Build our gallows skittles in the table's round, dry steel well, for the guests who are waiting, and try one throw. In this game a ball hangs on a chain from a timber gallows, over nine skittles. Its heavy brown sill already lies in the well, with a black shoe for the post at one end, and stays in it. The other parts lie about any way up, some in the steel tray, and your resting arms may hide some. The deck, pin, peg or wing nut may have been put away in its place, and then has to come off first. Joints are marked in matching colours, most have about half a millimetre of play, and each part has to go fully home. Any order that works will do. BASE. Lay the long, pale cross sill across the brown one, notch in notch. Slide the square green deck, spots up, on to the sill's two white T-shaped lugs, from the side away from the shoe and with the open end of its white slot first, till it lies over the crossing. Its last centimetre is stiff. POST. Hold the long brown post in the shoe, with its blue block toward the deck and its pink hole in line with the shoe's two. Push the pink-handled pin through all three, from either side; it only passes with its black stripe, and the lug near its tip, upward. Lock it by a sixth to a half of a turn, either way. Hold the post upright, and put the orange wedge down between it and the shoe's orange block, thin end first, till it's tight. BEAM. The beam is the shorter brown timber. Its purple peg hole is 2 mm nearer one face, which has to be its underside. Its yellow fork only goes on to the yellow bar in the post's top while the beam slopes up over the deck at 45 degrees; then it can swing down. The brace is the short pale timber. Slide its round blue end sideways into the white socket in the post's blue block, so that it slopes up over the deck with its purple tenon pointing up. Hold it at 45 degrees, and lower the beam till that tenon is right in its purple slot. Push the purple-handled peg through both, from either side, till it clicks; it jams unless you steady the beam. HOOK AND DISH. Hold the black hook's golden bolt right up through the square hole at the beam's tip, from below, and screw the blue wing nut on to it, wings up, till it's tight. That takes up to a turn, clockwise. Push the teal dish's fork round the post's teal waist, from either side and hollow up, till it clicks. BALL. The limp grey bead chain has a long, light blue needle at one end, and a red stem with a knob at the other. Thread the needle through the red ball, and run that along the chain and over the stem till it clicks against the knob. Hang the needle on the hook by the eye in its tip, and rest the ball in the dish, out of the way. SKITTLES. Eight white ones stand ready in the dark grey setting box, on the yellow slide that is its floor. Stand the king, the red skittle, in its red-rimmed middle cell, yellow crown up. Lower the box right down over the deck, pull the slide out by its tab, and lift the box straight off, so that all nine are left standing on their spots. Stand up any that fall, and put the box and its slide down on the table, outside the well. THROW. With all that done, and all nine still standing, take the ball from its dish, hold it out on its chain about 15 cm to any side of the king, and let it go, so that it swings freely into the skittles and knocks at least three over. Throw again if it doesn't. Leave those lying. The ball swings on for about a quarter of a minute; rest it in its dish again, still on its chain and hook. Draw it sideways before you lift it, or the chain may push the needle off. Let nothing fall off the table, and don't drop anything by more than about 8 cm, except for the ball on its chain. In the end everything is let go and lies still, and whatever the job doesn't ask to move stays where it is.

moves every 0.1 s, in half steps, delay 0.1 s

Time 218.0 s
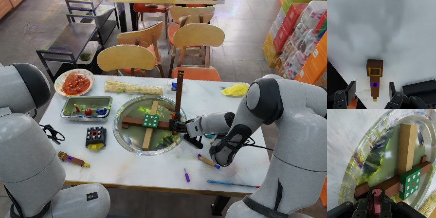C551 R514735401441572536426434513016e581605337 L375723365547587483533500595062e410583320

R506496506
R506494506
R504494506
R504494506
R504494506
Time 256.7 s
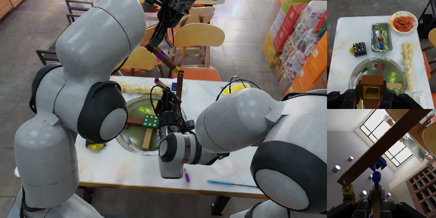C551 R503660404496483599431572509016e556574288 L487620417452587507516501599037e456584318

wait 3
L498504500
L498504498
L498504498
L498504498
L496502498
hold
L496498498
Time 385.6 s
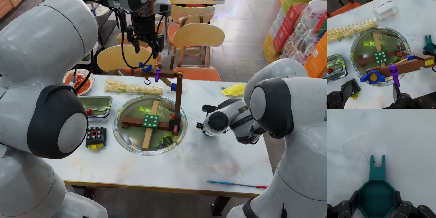C551 R559731403512587548597501475064e572583314 L482630417499600506590503456074e439574302

R455404430
R429406410504496502490
R417404401506496500490
R419410411506496500490
R428418424506496498490
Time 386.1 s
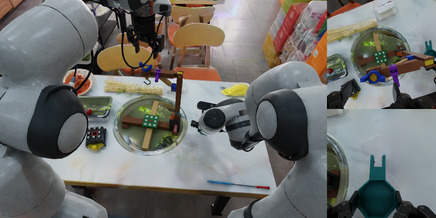C551 R545717392509587549597503477064e569576299 L482630417499600506590503456074e439574302

R441430437504496496490
R442440447
R437444453
R437450459504496498490
R429458462504494498490
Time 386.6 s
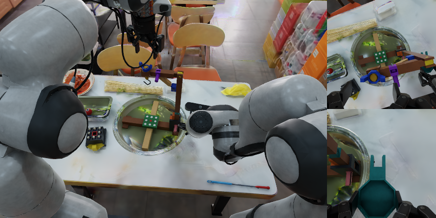C551 R533709384509586550598502479064e566572286 L482630417499600506590503456074e439574302

R422466466502494498490
R426472472
R429488478500494498490
R439500487
R446506498500496498490
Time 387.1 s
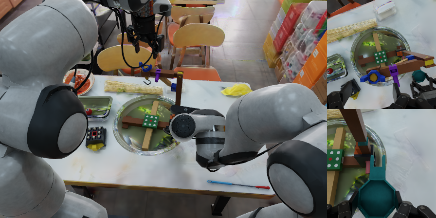C551 R519707379508586550599501483064e563572282 L482630417499600506590503456074e439574302

R452510504
R459512507
R467512517
R476508526
R482504531
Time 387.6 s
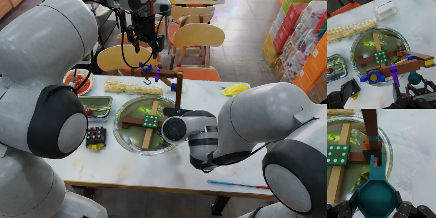C551 R515709379508587549599499485064e562572284 L482630417499600506590503456074e439574302

R483504533
R488502531
R489502533
R492502531
R494502528
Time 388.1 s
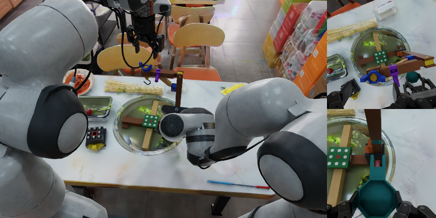C551 R513709382509587549599500484064e561573287 L482630417499600506590503456074e439574302

R494502522
R497502518
R497500516
R497498516
R497500514
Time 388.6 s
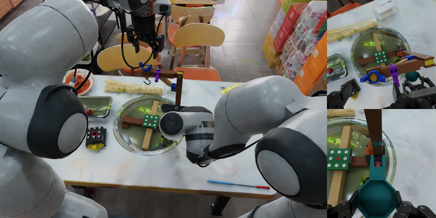C551 R513709383509587549599500483064e561573289 L482630417499600506590503456074e439574302

R495500510
R496502504
R494502500
R494500498
R496498498
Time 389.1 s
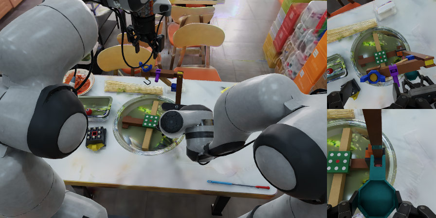C551 R513710385508586549598500483064e561574290 L482630417499600506590503456074e439574302

R496498498
hold
hold
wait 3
R502498504500498502490
R501498510
